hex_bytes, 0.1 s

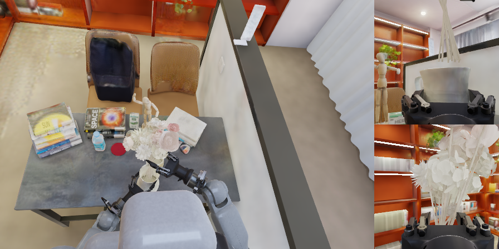R 4 912 395, -89 0 45, 45 0 89, 51. L 14 1164 397, 61 -23 76, 78 2 -62, 85. Camera 1342, 15 84 52, 99 -17 0

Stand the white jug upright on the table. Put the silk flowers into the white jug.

7EA804801800800800E2B7E97FB7FA800800800823
